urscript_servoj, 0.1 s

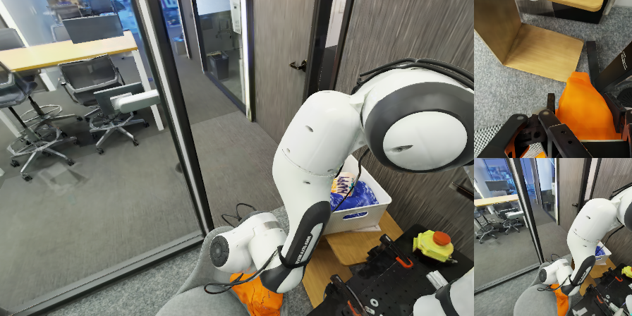R joints 27 39 15 -125 -47 127 -10, 355 216 148, 1 -57 -82, -100 -1 0, 50. Camera 83 463 933, 69 -31 -65, -48 -87 -8
servoj([0.4652, 0.6789, 0.2594, -2.1817, -0.8172, 2.2126, -0.1765])
rq_move(104)

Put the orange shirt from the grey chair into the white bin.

servoj([0.4449, 0.6229, 0.2790, -2.2141, -0.7926, 2.1919, -0.2063])
rq_move(224)
